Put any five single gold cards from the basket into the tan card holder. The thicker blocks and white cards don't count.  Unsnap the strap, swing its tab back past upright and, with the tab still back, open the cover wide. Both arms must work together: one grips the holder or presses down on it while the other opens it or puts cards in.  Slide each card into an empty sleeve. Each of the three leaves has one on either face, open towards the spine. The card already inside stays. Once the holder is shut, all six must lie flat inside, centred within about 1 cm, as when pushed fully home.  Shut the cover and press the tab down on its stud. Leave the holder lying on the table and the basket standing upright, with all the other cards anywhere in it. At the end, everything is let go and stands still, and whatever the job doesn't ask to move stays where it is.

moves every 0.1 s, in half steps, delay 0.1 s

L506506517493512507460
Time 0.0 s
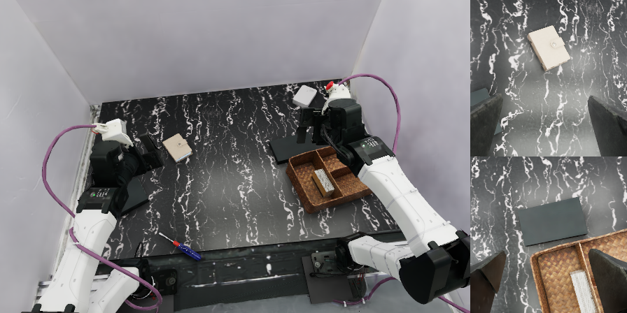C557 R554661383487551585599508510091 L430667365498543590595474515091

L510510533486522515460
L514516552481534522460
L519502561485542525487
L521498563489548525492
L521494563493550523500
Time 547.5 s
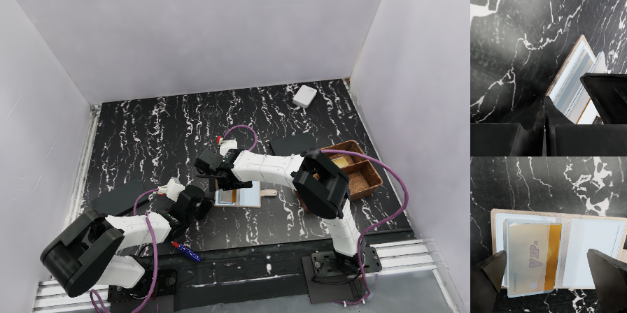C557 R493713363503586550599491508088 L474719350517567573553432550000

L500520496
L500520496
L500520496
L500520496
L500520496
L500520496
L500520496
L500520496
L500520496
L500520496
R500506502 L500520496
R496512502 L500520496
R490514503 L500520496
R486516502 L500520496
R480512502 L500520496
R475510503 L498520496
R475498503 L500520496
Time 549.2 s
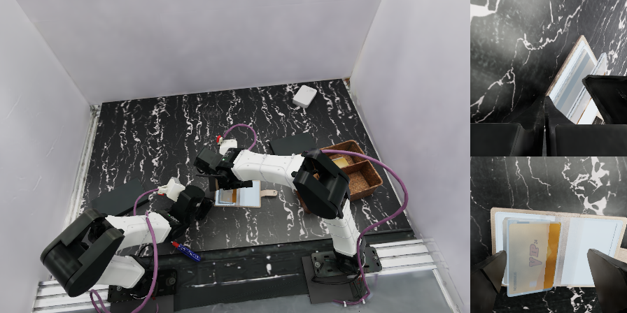C557 R493712363504587550599490509088 L474719350517567573553432550000

R480486502 L500520496
R484466502 L500520496
R487452505 L498520496
R485460504505500507500 L500520496
R481470506507500509500 L498520496
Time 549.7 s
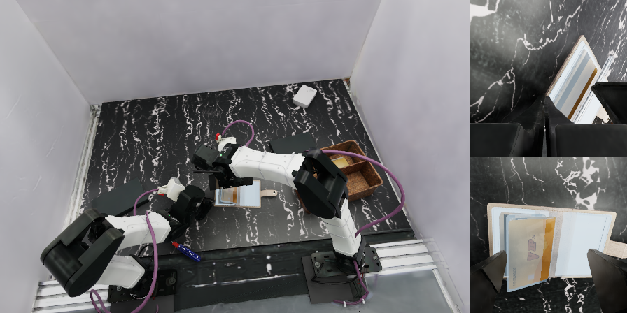C557 R494709363508588548599486509088 L474719350517567573553432550000

R477478508507500511500 L498520496
R473478511509502513500 L500520496
R468478513510502515500 L500520496
R466478514510502517500 L500520496
R466478514510502517500 L500520496
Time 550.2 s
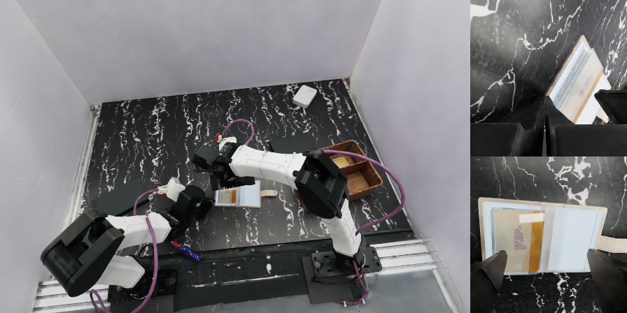C557 R496708362511588546598483510088 L474719350517567573553432550000

R468480515510502515500 L498520496
R473486511507502513500 L500520496
R483494508505502509500 L500520496
R494502503 L500518496
R500504498 L500520496
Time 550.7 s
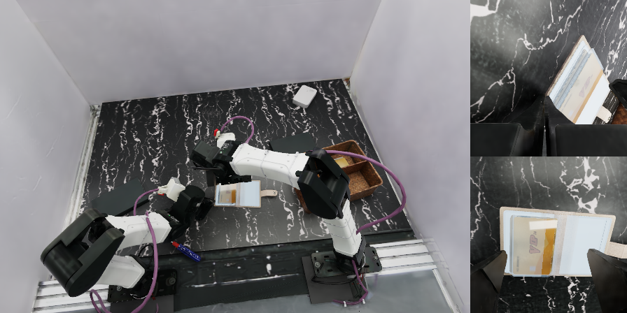C557 R492705364505586550599490509088 L474719350517567573553432550000

R504506496 L500518496
R506506497 L500518496
R507506495 L500518496
R507506495 L500518496
R507506495 L500518496
R506506497 L500518496
R506506497 L500518496
R504506496 L500520496
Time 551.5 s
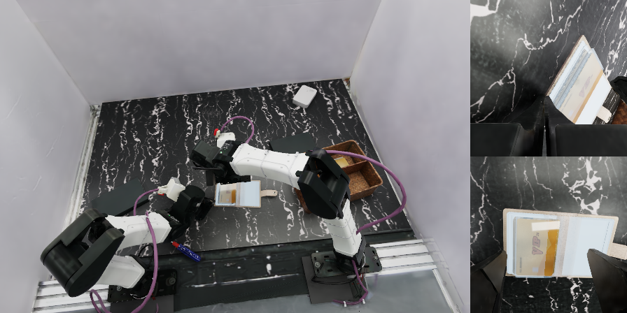C557 R491705364504586551599491508088 L474719350517567573553432550000

R504504496 L500520496
R502502498 L500518496
L500518496
L500520496
L500520496
R528488505497498494460 L498512496
R555476514493498491460 L498504496
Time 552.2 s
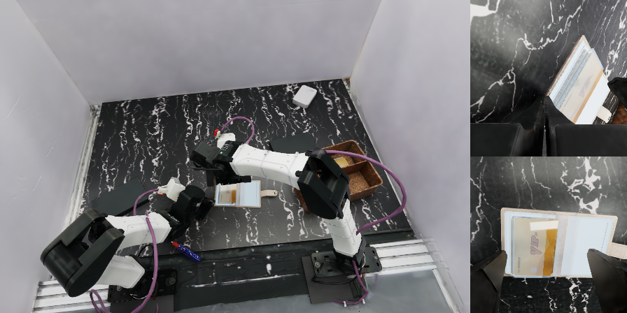C557 R492705364505586551599490508077 L474719350517567573553432550000

R578464519491496487460 L498498496
R572468518491496489460 L498498496
R575472512489494487460 L497494490
R576480502485490486470 L498486484
R587484498482490484492 L502476482
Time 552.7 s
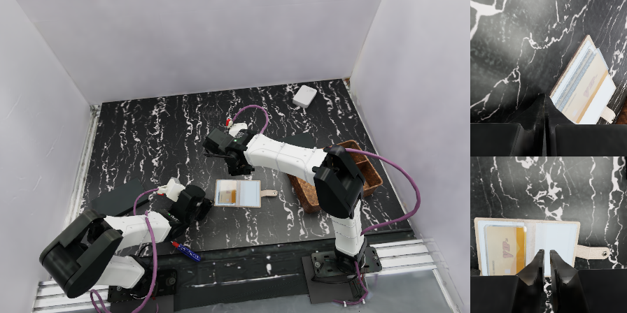C557 R504698369509586550599485507000 L473719349515570570555436553000

R569486494481490486500 L507472491502496496500
R573484496481490488500 L513464495507496493500
R575488492481488488500 L520454498511496491500
R588488488477488487500 L522446498511496489500
R572490488481490490500 L525446507514496485500
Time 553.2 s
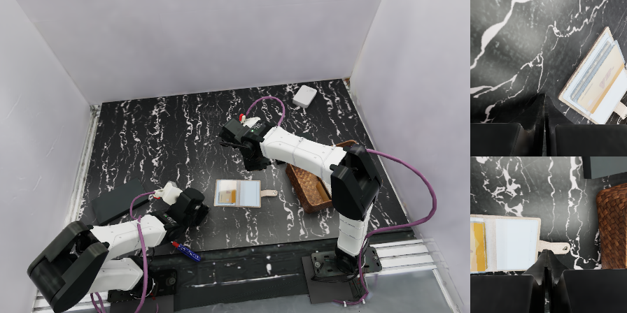C557 R517694370514588546597479511000 L470719343511574566559442556000

R572490486481490492500 L528446521516494482500
R575496480479488492500 L533446532518492480500
R587500475475488489500 L536446538521492478500
R571500480479490492500 L538444540523492478500
R569500475479490494500 L537450546523494476500
